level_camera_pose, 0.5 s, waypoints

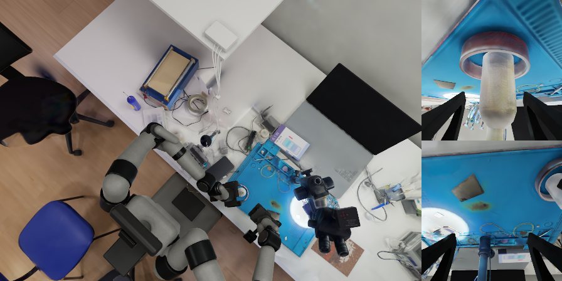R 234 1274 -54, 21 95 23, -74 0 67, 79. L 135 1361 41, 61 79 8, -14 0 99, 66. Camera 1433, 0 98 21, 100 0 0
R559818236521595523426500567079 L534840260561579508486500599066

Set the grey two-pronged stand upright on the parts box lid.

R559818236521595523426500567080 L523827264558581514473502596066
